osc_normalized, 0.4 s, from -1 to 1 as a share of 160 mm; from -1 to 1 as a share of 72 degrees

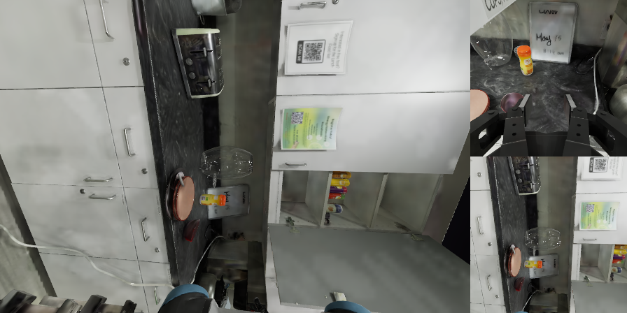R 160 -401 372, 78 -35 -52, -41 -91 0, 40. Camera 184 462 326, 69 -72 -9, 7 -5 100

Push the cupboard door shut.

[0.145, 0.161, 0.421, -0.002, -0.005, -0.006, 0.06]
